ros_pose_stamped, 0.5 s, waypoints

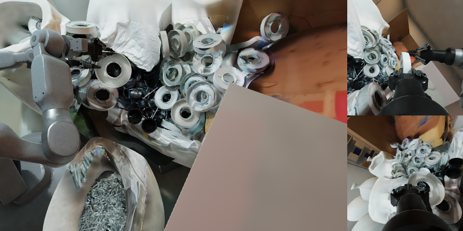R 600 -160 343, 71 -9 -70, -65 -46 -60, 4. L 517 -141 307, 50 -87 -6, -48 -33 81, 34. Camera 226 -805 1119, 35 29 -89, 64 -77 0
right_pose: {position: {x: 0.5997, y: -0.1600, z: 0.3432}, orientation: {x: -0.778, y: 0.494, z: -0.352, w: 0.164}}
right_gripper: {position: 0.0045}
left_pose: {position: {x: 0.5167, y: -0.1408, z: 0.3073}, orientation: {x: 0.727, y: -0.035, z: 0.369, w: 0.577}}
left_gripper: {position: 0.0343}

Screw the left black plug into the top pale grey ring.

right_pose: {position: {x: 0.5994, y: -0.1589, z: 0.3436}, orientation: {x: -0.777, y: 0.497, z: -0.351, w: 0.162}}
right_gripper: {position: 0.0258}
left_pose: {position: {x: 0.5148, y: -0.1417, z: 0.3071}, orientation: {x: 0.727, y: -0.035, z: 0.368, w: 0.579}}
left_gripper: {position: 0.0000}
